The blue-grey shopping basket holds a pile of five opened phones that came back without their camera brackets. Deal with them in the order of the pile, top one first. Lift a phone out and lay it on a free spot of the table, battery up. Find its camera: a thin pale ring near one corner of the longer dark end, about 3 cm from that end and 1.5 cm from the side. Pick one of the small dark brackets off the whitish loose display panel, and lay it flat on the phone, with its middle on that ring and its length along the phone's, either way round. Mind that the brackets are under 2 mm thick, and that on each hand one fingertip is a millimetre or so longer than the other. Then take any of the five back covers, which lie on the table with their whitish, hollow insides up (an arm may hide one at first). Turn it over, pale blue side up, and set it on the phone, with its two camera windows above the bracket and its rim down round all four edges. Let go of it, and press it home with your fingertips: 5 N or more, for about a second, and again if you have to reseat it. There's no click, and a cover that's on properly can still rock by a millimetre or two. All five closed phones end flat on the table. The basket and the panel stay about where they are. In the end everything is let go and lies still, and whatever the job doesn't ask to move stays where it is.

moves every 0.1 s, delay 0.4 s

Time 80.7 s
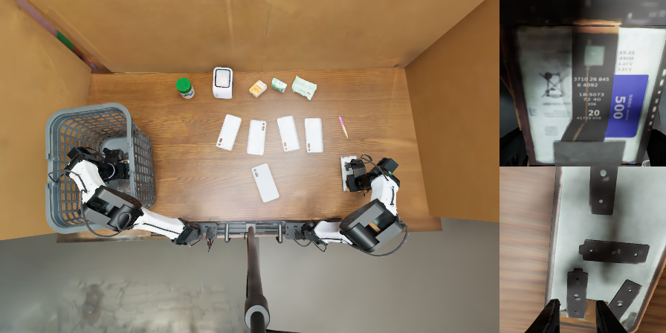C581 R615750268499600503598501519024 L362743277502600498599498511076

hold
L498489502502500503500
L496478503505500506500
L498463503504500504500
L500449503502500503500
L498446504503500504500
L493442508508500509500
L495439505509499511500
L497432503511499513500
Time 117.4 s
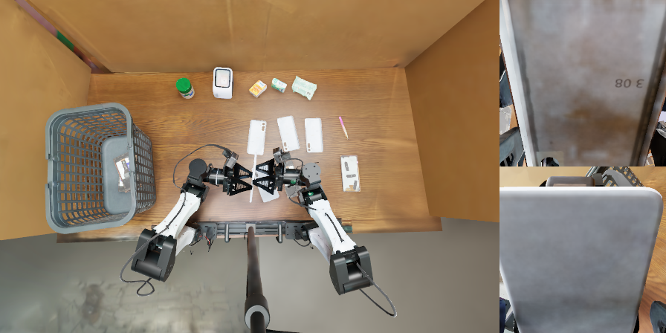C581 R504692271400503507507580560093 L504695267599502488494420440081

R500500500500500500492
R500500500499500500492
R500500500499500500495
R500500500500500500495
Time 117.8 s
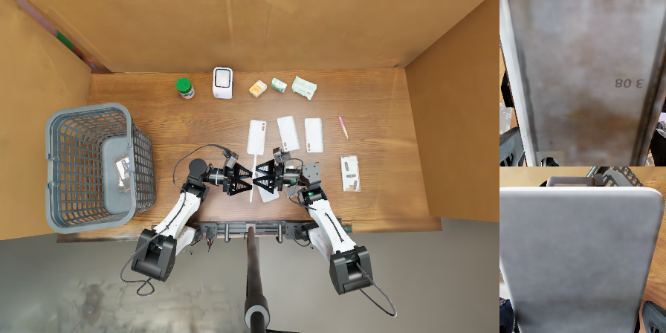C581 R504692271400503507507579560083 L504695267599502488495420440081

R500500500500500500506
hold
hold
hold
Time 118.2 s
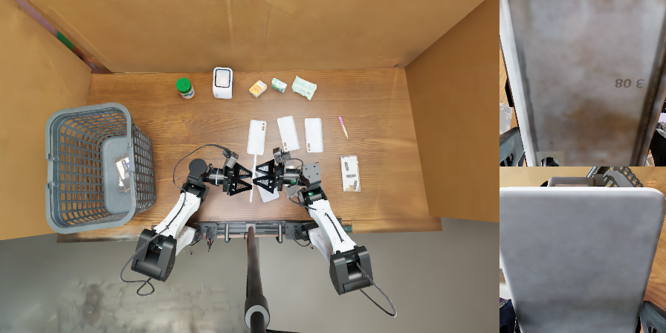C581 R504692271400503507507580560081 L504696267599502488495420440081

L500500499500501500515
L500500499500501500515
L500500499500501500509
hold
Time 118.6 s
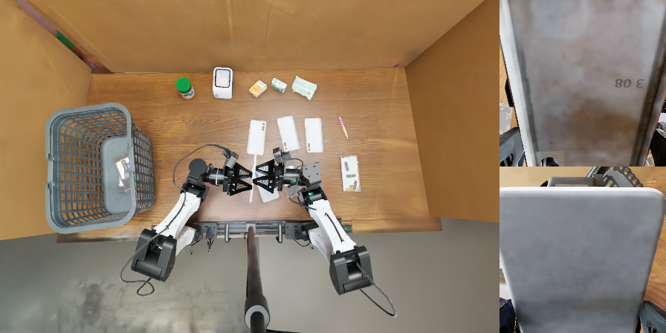C581 R504692271400503507507580560081 L504696267599502488495420440081

hold
hold
L496501500500499500500
L492501501500497500500
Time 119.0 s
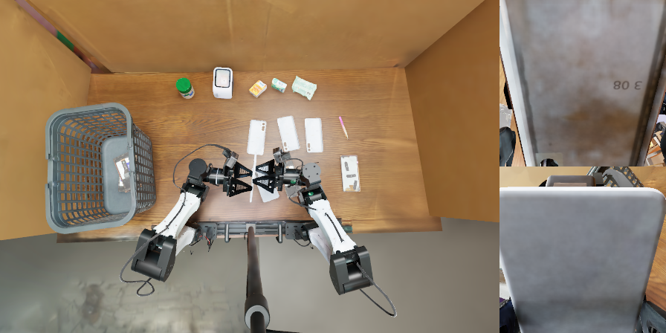C581 R504692271400503507507580560081 L504695267599502488495420440095

R503500500 L483500502500494500500
R505500500 L473502503499490501500
R512500499 L466503505498486502500
R517501499500501500500 L464503506499483503500
